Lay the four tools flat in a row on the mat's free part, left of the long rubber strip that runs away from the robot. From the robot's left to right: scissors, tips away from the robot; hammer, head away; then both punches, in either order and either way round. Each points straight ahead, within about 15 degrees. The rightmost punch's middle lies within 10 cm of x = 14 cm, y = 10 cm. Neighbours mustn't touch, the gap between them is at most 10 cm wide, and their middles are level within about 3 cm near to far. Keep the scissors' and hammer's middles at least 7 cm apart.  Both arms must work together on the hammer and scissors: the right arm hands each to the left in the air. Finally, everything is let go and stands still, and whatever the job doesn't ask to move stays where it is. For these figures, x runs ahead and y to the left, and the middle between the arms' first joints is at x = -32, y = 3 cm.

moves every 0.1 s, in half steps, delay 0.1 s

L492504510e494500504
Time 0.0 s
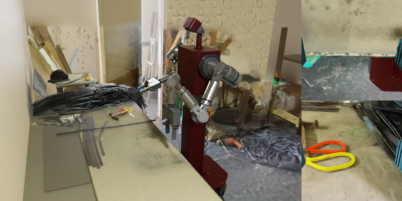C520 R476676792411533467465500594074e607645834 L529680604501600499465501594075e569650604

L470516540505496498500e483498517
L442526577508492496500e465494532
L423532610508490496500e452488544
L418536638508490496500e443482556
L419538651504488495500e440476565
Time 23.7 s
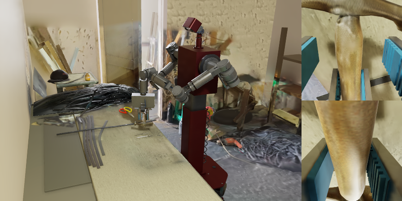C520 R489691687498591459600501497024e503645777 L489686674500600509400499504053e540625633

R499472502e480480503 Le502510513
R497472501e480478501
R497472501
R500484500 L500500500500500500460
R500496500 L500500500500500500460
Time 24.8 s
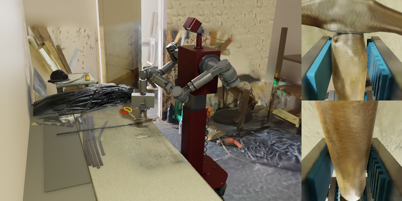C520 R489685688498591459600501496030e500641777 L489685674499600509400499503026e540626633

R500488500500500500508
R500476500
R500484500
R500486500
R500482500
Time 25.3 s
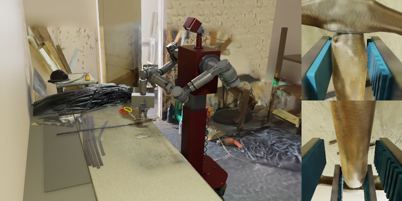C520 R489681688498591458600501496039e499640776 L489685674499600509400499503026e540626633

R500482500
R500480500 L500494500
R500474500 L502488501
R500472500 L500486500
R500472500 L500484500
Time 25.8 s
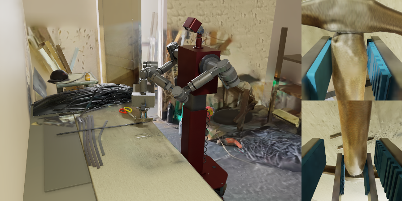C520 R488675687498591458600501496039e497637774 L489684674500600509400499503026e540626634

R500472500 L500484500
R502472501 L500486500
R500484500 L500492500
R500496500
hold
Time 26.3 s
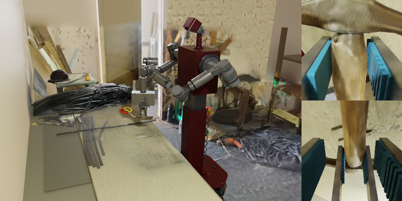C520 R489670687497591458600501496039e496634773 L489681674500600509400499503026e540624633

hold
L498500499500502500490e499496502
L498502493500506500490e498498499
L500506487498512499490e500500494
L499510480498518499490e502502488
L499514474499524502490e504504482
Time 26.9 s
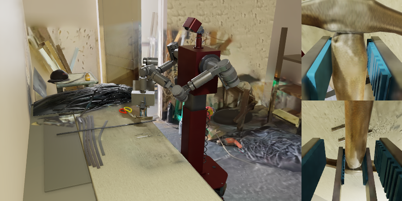C520 R489670687497591458600501496039e496634773 L489682672501600508401500513026e540624632

L499516468499528502490e506506477
L500518464499532502490e507506475
L500520460499534502490e508506473
L501522456497538501490e508506471
L503522452497540501490e508506471
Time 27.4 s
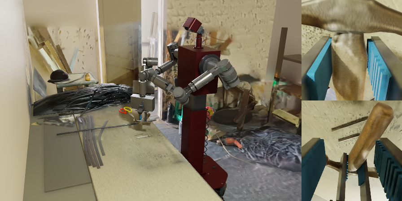C520 R489670687497591458600501496039e496634773 L489686662501600506410498543026e542625625

L505522451497542501490e512506468
L506522449497542501490e512506468
L506524449497542501490e512506468
L506522449498542499490e514504469
L508522450498542499490e514504469
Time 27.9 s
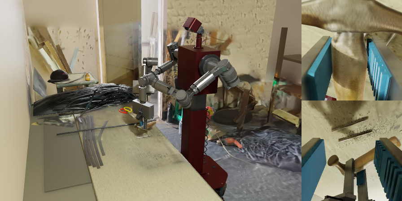C520 R489670687497591458600501496039e496634773 L491692648502600503435499576026e545627617

L510520450500542500490e514504467
L511518453500540500490e515504469
L509516457498536499490e514502473
L509516458498532499490e513502477
L509514465500528500490e512502479
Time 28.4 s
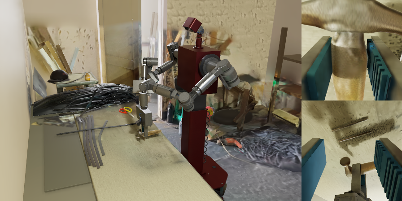C520 R489670687497591458600501496039e496634773 L493696637503600502463500593026e548627611

L508512471500524500490e511500483
L507508475498520499490e507500486
L505506481498514499490e505500491
L503504491500508500490e504500495
L501502496e501500498
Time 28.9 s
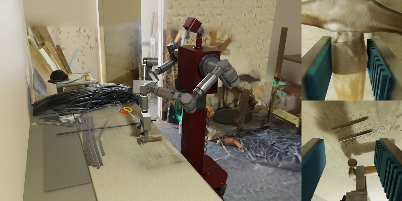C520 R489670687497591458600501496039e496634773 L494699631504600500481501598026e550628607

hold
hold
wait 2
R493504506500498500500e499500504
R477514521503496503500e493504514
R458526544509492505500e486506527
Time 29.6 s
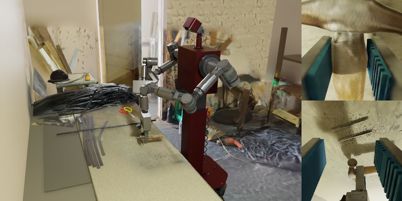C520 R487671689497591458600502498039e495634776 L494699631503600500482500598026e550628606

R440540570514488507500e481510540
R427550590516486510500e478514554
R420554609518484509500e476516566
R419558628521480508500e478514573
R423558640523478506500e481514580
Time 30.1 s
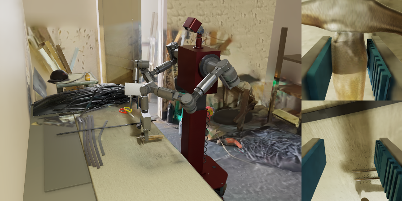C520 R468683714495596473598509515039e491637790 L494699631503600500482500598026e550628606

R431556649524480504500e485512582
R440552653523478502500e491510584
R451546650521478501500e494508581
R463540642520480499500e498506576
R473532626518484496500e500502564
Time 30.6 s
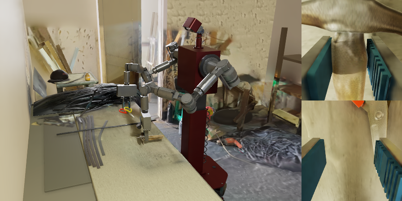C520 R453696753497600492592506538039e488640809 L494699631503600500482500598026e550628606

R482522606514486497500e502500554
R488516579510490497500e504500542
R494510547505494498500e503500522
R498504518e501500509
hold
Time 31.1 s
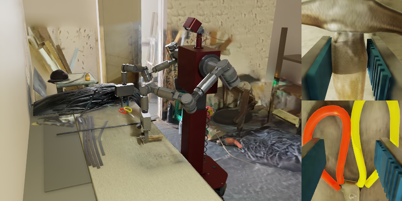C520 R450700771499600500589501546039e488640819 L494699631503600500482500598026e550628606

hold
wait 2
R503508499 L500508500
R503518497500498500500 L500514500
R501524498500496500500 L500520500
R501526498500496500500 L500522500e505534521
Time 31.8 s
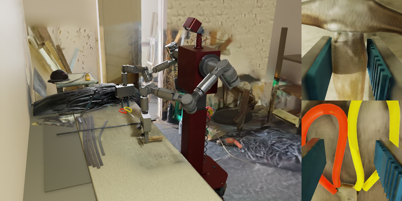C520 R451703771500600500588500547039e489641819 L495701631504600501482500598026e551630607

R503516499e510516491 L500512500e504534523
R500516500e510518489 L501512503
R501520498 L499516502
R502516501 L500512500
R500512500 L500508500
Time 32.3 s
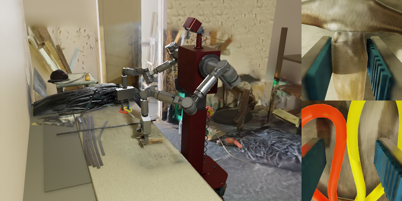C520 R451708771500600500588500547039e491644818 L495706631504600501482500598026e552634610

R500510500 L500508500e502516513
R500506500500498500461 L500504500500500500521e502516513
R500502500500498500461 L502502501501500498521
R500500500500500500476 L500500500500500500512
R500500500500500500476
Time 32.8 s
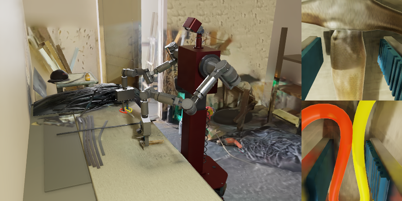C520 R451709771500600500588500548024e491645818 L495707631504600501482499598046e552636612

R500500500500500500476
hold
R500488500 L500490500
R500478500 L500478500
R498472499 L500472500
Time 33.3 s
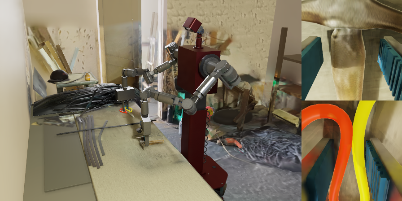C520 R451708771500600500588500548024e491645818 L495705631504600501482500598046e552636611

R498472499e498500489 L500472500
R500472500e500502487 L500472500
R501472498 L500472500
R500484500500514500490 L500484500498466499500
R500494500500530500490 L500494500498432499500
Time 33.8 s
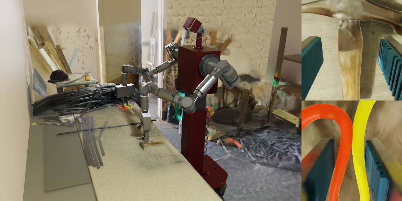C520 R451701771500600500590500544024e490644817 L495698631504600501471500596046e551634611

R500500500500536500490 L500498500496412499500
R501500498500540500490 L500500500496400499500
R501500498500538500490 L499502502496410501500
R500500500500534500490 L500502500496420499500
R500500500500518500490e507510488 L500500500498458499500
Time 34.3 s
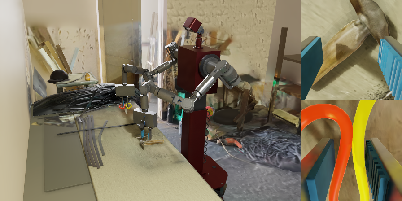C520 R451701771500600500599500510024e491645815 L494697631504600501409503541046e551637615

Re506508489 L499500502500492500500
hold
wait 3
L499500504e500500500
L496498522501496503500e495498507
L492496546501490503500e492498516
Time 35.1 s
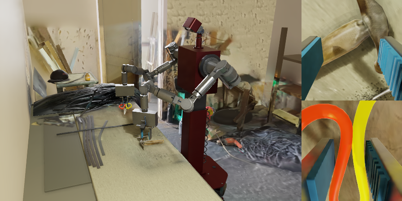C520 R451701771500600500600500509024e492646814 L494697632504600501407503537046e550638617

L490494567502486501500e485492524
L491490582504482501500e483490530
L492488593505480504500e483490534
L493488600504478501500e482488538
L498486604504478501500e480484544
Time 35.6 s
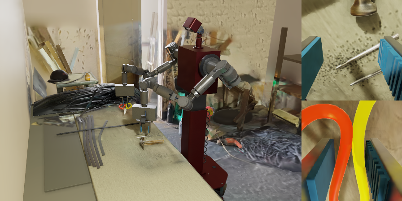C520 R451701771500600500600500509024e492646814 L492696652502600504402501520046e547636624

L504482606504478501500e482484543
L508482601504478501500e483484541
L509484591504480501500e486484538
L512486579503482499500e490486534
L512488566503484499500e491488531
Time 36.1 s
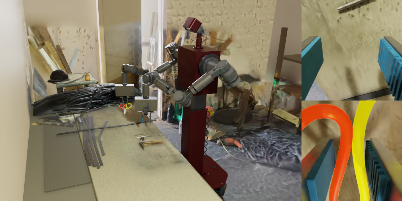C520 R451701771500600500600500509024e492646814 L494691680500600508400500497046e543632634

L510492548502488501500e495492519
L507496528502494501500e497496509
L502498511e499498504
hold
hold
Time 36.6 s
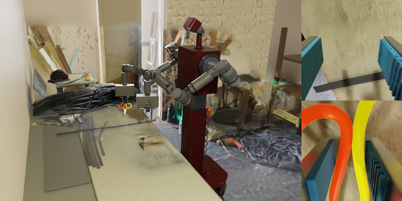C520 R451701771500600500600500509024e492646813 L496690686499600509400500491046e542630638

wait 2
R507500488e499500491
R526502448e501500468
R553502400501500498490e503498439
R580500368e507496417
R600496354499498497490e514494405
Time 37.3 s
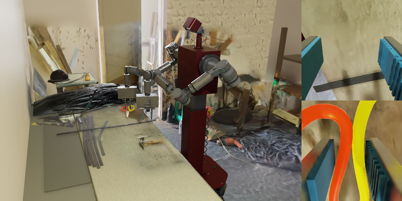C520 R459701757501600501600499507024e493646805 L496690686499600509400500491046e541630638

R615492355e521492401
R619488367e527488403
R611486389499496502490e528486417
R589486420501498504490e526486435
R555492454e516490461
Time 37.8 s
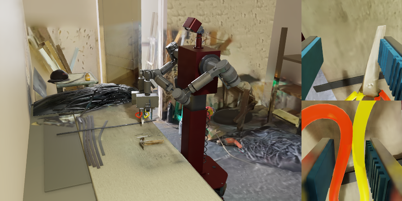C520 R490699721500600501600500508024e498644782 L496690686499600509400500491046e541630638

R521496482e505496485
R505498498
hold
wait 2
R499488502
R501478503
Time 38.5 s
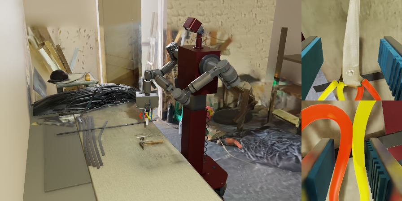C520 R493697719499600500600501509024e500642778 L496690686499600509400500491046e542631639

R503474503
R503472503 Le506518517
R501472503 Le508520520
R500474500
R500484500
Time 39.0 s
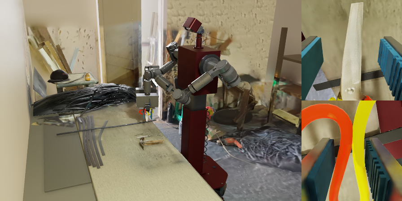C520 R493691720499600501600501508024e498640777 L495690687499600509400500492046e542632640

R500494500 L501500498498500499460
L501500498498500499460
L500500500500500500478
L500500500500500500481
L500500500500500500481
